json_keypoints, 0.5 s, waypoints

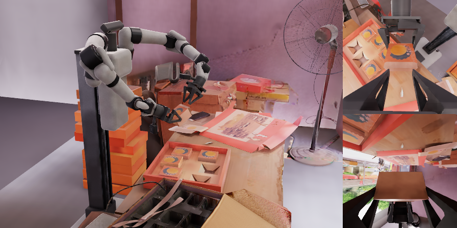R 354 -67 191, 58 66 -47, -77 63 -7, 79. L 397 -5 261, -36 -52 -78, -78 63 -6, 49. Camera 906 -1661 824, -32 88 -34, 94 34 0
{"right": {"points": [283.7, -146.5, 247.5, 392.0, -98.2, 194.5, 315.0, -35.6, 187.6]}, "left": {"points": [440.0, 57.0, 354.0, 370.5, 16.2, 258.7, 423.8, -26.8, 262.9]}}

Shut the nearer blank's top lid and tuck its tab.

{"right": {"points": [283.7, -146.5, 247.5, 390.7, -97.2, 194.3, 316.3, -36.7, 187.6]}, "left": {"points": [454.3, 73.3, 341.0, 384.6, 32.0, 246.1, 437.6, -10.9, 250.4]}}
